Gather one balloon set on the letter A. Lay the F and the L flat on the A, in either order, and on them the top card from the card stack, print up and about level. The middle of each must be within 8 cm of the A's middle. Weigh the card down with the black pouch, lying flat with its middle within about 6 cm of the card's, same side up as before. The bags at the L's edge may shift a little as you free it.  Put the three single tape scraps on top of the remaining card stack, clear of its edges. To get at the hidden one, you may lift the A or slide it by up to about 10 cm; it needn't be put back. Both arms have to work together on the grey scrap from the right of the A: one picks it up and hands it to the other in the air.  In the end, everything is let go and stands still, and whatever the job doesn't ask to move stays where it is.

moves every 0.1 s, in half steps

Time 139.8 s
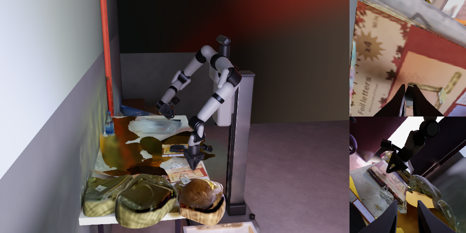C520 R498662689538500407435429474021e517624791 L525703599499600498554499416008e571588621

L503512506
L503508506
L500504506
L500502506
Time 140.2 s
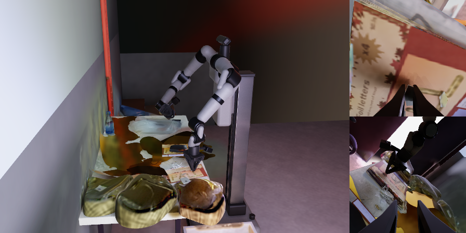C520 R498662689538500407435429474021e517624791 L525704599499600498554499416008e570588621

L500502506
L500502506
L501502504
L503502503
hold
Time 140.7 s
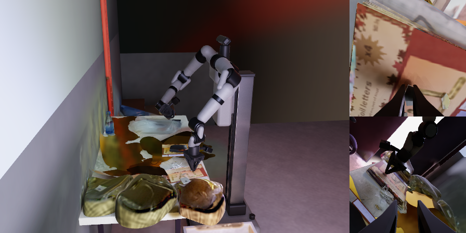C520 R498662689538500407435429474021e517624791 L525705599499600499554500416008e570589621

hold
L501500501501500499510
L501500501500500500510
L500500500500500500507
hold
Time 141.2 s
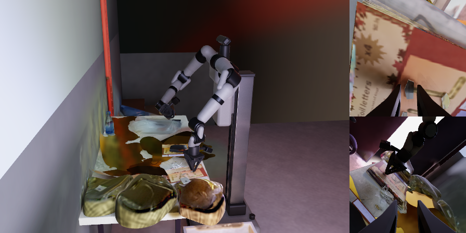C520 R498662689538500407435429474021e517624791 L525705599499600499554500416016e571588621

hold
hold
L505468503
L511434503
L513412499499500499508
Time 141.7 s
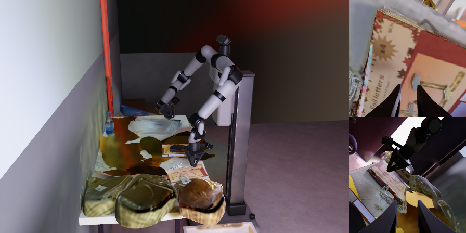C520 R498662689538500407435429474021e517624791 L526697601498600501553502416018e573584622

L515412489496498498508
L510450496497500500505
L506482497
L507500499
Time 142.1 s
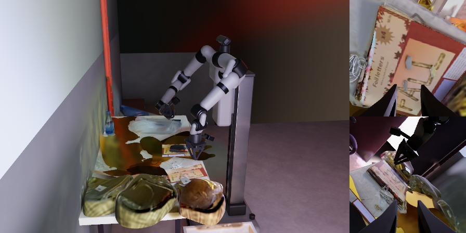C520 R498662689538500407435429474021e517624791 L527688600497600499554501416024e577577623

L504502502
L504502502
L504502502
hold
hold
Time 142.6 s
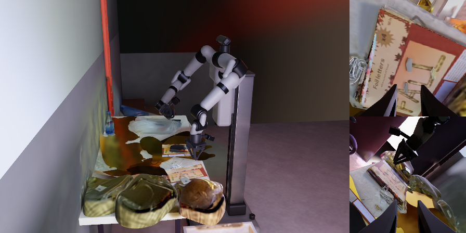C520 R498662689538500407435429474021e517624791 L527688600498600500554501416024e577577623

hold
hold
hold
hold
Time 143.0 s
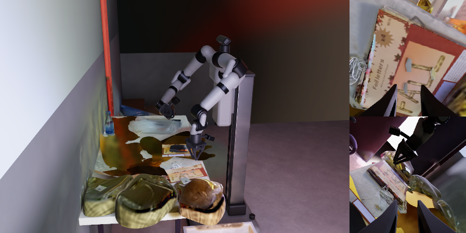C520 R498662689538500407435429474021e517624791 L527688600498600499554500416024e578577623

hold
hold
hold
hold
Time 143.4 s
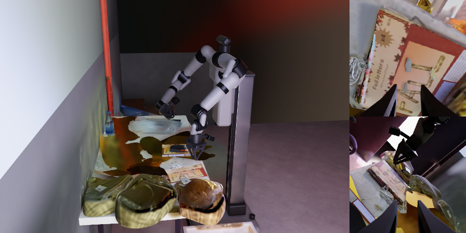C520 R498662689538500407435429474021e517624791 L527688600498600499554500416024e578577623

hold
hold
hold
hold
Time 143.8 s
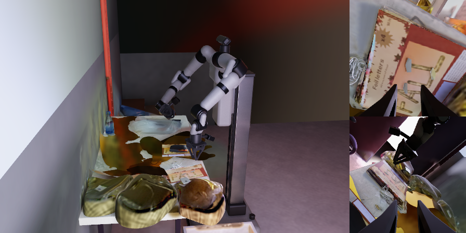C520 R498662689538500407435429474021e517624791 L527689600498600499554500416024e578577623

done
